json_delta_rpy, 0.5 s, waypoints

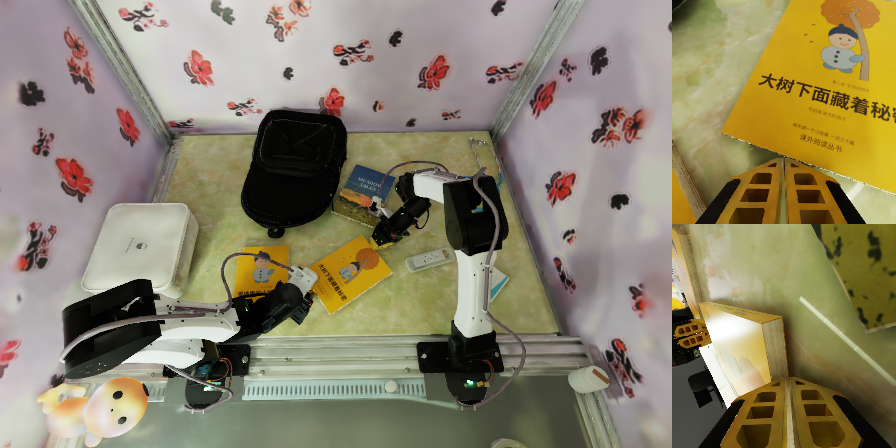R 298 -122 16, -39 64 -66, 32 -58 -75, 0. L 169 68 12, 58 -47 -66, -62 -78 0, 0. Camera -116 0 846, 51 -1 -86, -1 -100 0

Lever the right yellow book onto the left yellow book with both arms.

{"right": {"position": {"x": -9.9, "y": 10.1, "z": 42.0}, "rotation": {"roll": 9.2, "pitch": 5.8, "yaw": -3.0}, "grip": 0.19}, "left": {"position": {"x": 3.8, "y": -14.0, "z": 14.0}, "rotation": {"roll": -3.8, "pitch": -0.9, "yaw": -0.5}}}
